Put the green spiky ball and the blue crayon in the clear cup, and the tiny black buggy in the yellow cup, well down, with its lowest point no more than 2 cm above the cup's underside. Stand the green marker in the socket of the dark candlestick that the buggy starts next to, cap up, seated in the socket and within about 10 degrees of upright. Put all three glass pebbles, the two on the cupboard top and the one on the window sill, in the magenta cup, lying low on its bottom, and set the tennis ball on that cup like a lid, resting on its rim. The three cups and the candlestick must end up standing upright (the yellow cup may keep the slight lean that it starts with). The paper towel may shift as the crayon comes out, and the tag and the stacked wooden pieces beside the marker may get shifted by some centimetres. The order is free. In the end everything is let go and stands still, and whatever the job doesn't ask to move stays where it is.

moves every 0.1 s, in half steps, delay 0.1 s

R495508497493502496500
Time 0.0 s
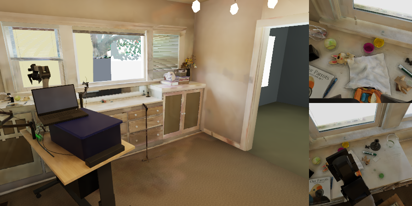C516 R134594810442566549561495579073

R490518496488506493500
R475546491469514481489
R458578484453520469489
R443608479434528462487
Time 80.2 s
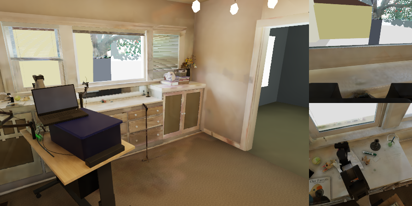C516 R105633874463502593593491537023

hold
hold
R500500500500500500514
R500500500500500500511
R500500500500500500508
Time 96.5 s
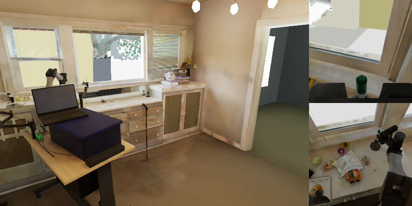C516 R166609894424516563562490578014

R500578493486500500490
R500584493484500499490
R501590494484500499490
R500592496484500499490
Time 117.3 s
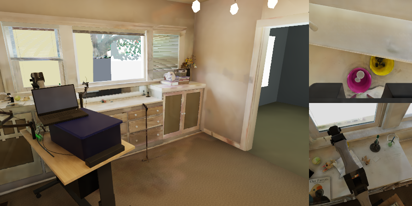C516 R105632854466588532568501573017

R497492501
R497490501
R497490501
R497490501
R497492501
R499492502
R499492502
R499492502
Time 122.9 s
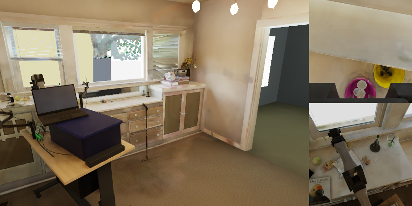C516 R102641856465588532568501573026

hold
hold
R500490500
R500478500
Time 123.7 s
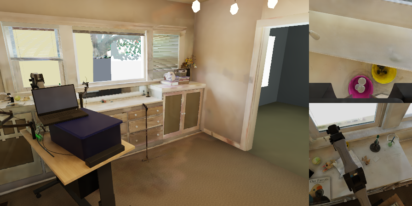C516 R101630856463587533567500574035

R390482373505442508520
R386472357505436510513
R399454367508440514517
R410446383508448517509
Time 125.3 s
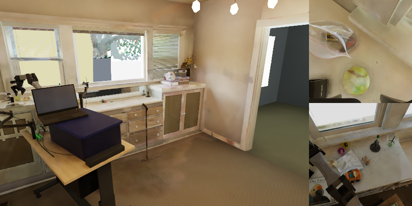C516 R069632821443581514523500597072

R499484494
R501496498
R502506501
R502508501
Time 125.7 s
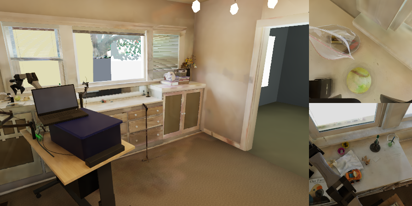C516 R068629820441579514522499598072

R501506503
R501506503
R501504503
R501506503
R501504503
R501504503
R501504503
R499504502
R501504503
R501504503
R499504502
R500504500
R500504500
R494514501
R487524502
R475546503
R463568503
R463580503
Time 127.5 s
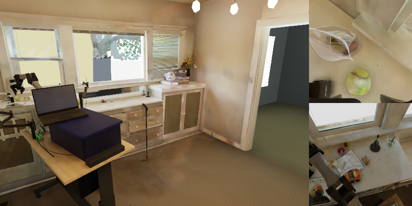C516 R067630821440579514522499598072

R466580498
R471560498
R473540498
R478520498
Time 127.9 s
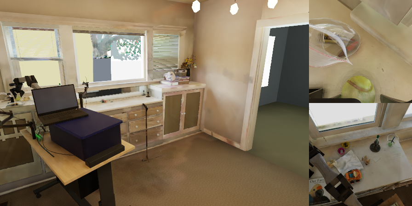C516 R063641821442580513521500598072

R483512497
R489514495
R491518495
R491518495
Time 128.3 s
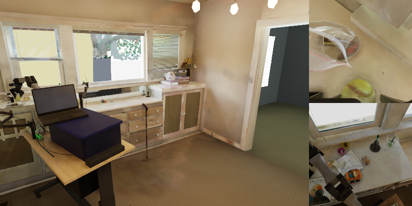C516 R062641822441580513521499598072

R491518495
R491516495
R495512497
R498504499
R501498503
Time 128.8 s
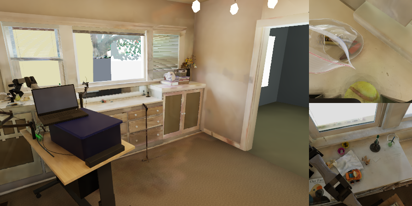C516 R060643820441580512521500598072

R501498506
R502498504
hold
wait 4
R502498501500498500480
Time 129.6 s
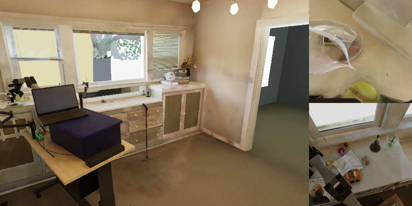C516 R060643821441580513521500598072

R502498501500498500480
R502498501500498500491
R502498501500498500493
R502498501500500500493
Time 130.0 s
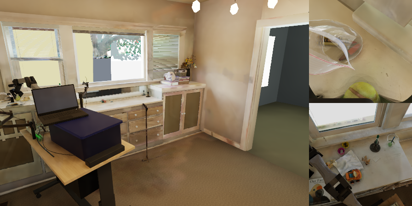C516 R060643821441580513521500598060

R501498498500498500493
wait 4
R502488497
R504476493
R508444486
R512410484501502503490
R536388510503518507490
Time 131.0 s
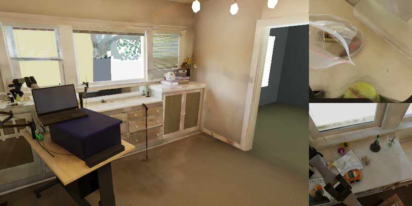C516 R063643819445583511521501598060

R554368538508534514490
R587372565509554515504
R613392596510568514500
R631422612506578509500
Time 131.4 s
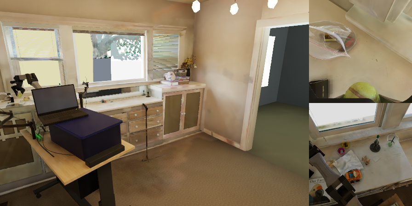C516 R071630822445581519533500594059

R636448610504580505490
R626466597504572505490
R614472582506564506504
R592478564506548506500
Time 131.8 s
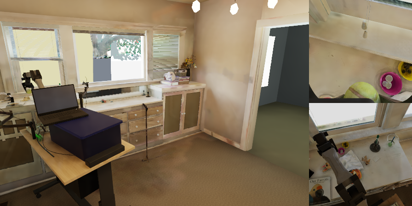C516 R092626840456581540565498576059

R576484552505536508500
R552488534505522508490
R537488520506514506490
R519480507506508506504
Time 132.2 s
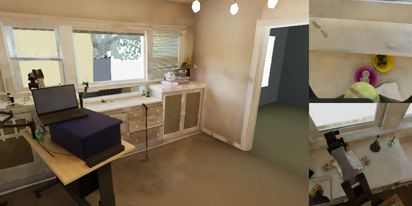C516 R103628849463580547577498564059

R512470500506506506500
R507464500505506508500
R506462501505506508490
R506462501505506508490
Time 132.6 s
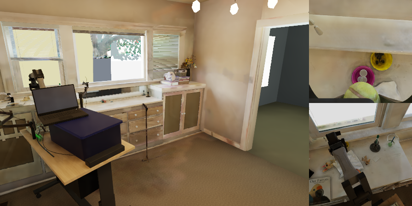C516 R104630849464580547577498564059

R506464501506506506504
R506468501506506506500
R505480503504504505500
R503498502500502500490
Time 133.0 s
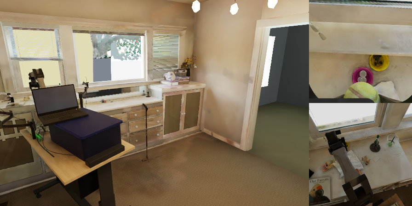C516 R104625850462578550578499562059

R504510500
R503512499498500496504
R501512498
R500512500
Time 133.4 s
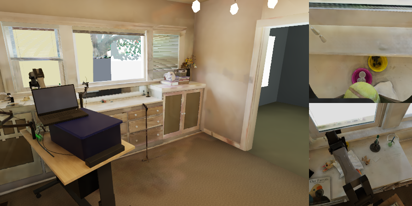C516 R105624850462577551579499562059

R500510500498500499490
R499510502
R499510502498500499504
R497510501
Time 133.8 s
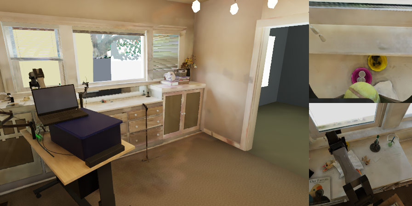C516 R105624850462578551579498561059

R499510502
R499508502498500499490
R499508502
R497508501500500500504
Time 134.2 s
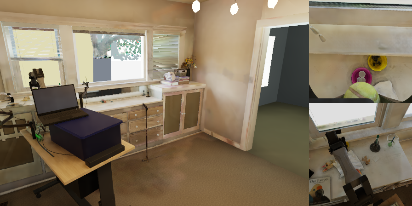C516 R105624850462578550579498561059

R497506501
hold
R497500501500500500490
R495506509
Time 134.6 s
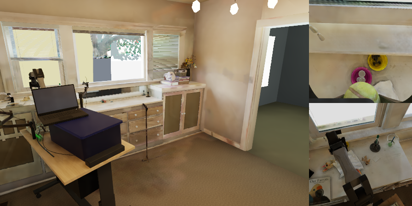C516 R105625850463578550579498561059

R488512519500500500504
R479520534
R473522547
R477526540503498502490
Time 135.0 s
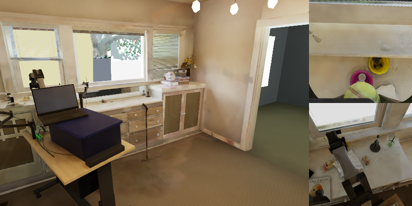C516 R103629853463579550579498561059

R484528530
R488526519
R488522511502496501504
R491516506
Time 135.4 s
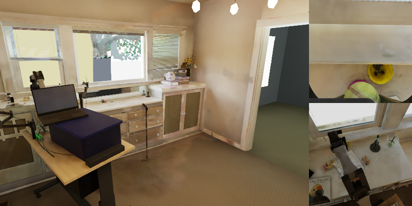C516 R101635857464578550580498560059

R496516502
R497512501
R500512496500496500490
R504514493
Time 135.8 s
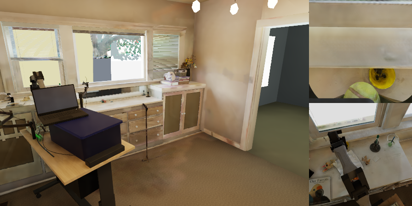C516 R100636859463577552580499560059

R505512491497496498504
R503506495
R503506495
R503506495499496497490
